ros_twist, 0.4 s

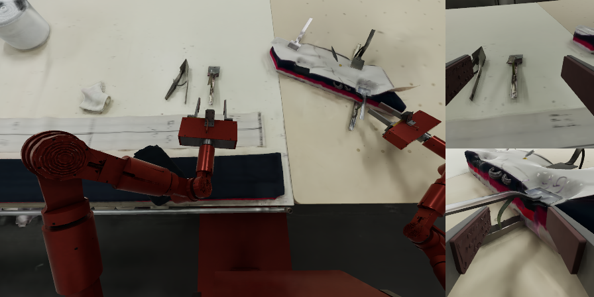R 616 -485 57, 82 49 -30, 51 -86 0, 50. L 564 175 175, 95 -3 -31, -5 -100 -6, 80. Camera 234 136 716, 30 0 -95, 1 -100 0

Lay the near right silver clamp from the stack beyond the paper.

right_twist: {linear: {x: 0.000, y: 0.002, z: -0.002}, angular: {x: 0.00, y: 0.01, z: 0.00}}
right_gripper: {position: 0.011}
left_twist: {linear: {x: 0.000, y: 0.000, z: 0.000}, angular: {x: 0.00, y: 0.00, z: 0.00}}
left_gripper: {position: 0.080}
